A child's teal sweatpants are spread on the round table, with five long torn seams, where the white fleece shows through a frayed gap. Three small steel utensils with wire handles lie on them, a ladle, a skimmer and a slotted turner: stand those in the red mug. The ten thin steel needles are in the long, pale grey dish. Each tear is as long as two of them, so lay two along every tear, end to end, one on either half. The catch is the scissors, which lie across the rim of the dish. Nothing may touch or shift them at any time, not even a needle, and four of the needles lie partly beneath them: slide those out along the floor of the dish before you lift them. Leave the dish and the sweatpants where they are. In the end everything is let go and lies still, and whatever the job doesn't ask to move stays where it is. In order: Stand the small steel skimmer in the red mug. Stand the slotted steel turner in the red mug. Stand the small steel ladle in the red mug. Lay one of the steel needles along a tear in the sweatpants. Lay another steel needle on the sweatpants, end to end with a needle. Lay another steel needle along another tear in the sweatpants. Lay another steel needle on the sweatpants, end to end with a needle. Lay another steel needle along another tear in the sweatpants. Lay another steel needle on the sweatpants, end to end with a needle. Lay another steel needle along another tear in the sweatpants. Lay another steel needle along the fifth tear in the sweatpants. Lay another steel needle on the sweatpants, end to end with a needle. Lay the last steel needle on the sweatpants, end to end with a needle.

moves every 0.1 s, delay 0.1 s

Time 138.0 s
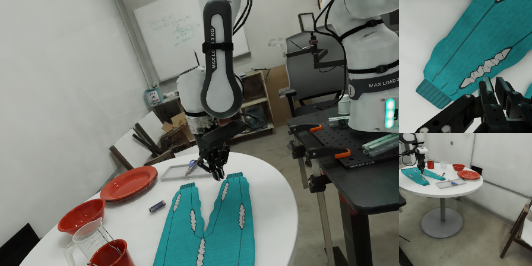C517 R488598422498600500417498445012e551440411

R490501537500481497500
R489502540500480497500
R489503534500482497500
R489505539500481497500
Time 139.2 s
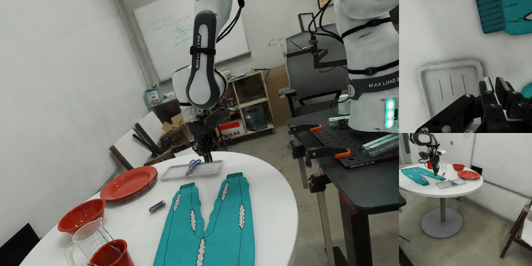C517 R481596454498600499456498410012e551443430

R492507526501488497500
R493507522501489497500
R495506515500492497500
R496509511500495497500
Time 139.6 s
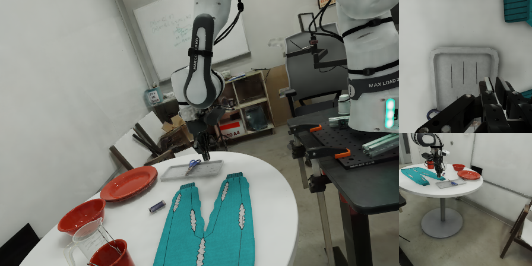C517 R479597460498600500466499406012e550445434

R497511510500496497500
R498513510500496497500
R498514511500496497500
R497514512501497497500
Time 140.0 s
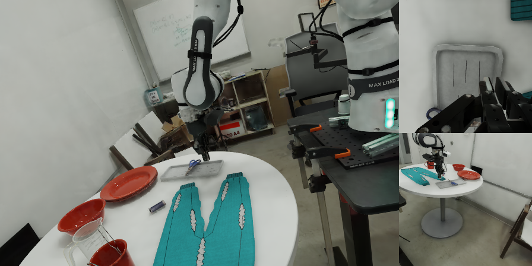C517 R478598461498600499469499405012e550446435

R497513511501497498500
R497510509501498498500
R497508508
R497506508
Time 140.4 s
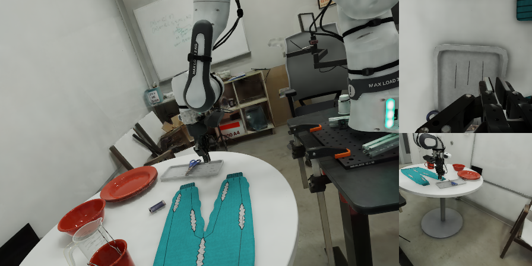C517 R478600462499600499470499405012e549448436

R497505508
R498505508
R498505506
R499504504
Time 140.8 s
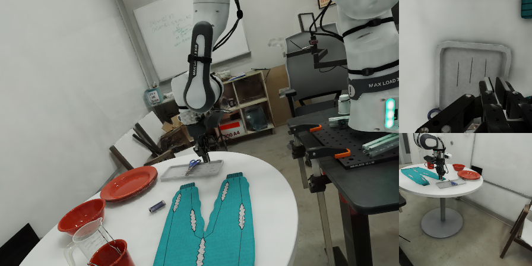C517 R478601464499600500471500404012e548448437

R500502501
hold
R500499498
R500498498
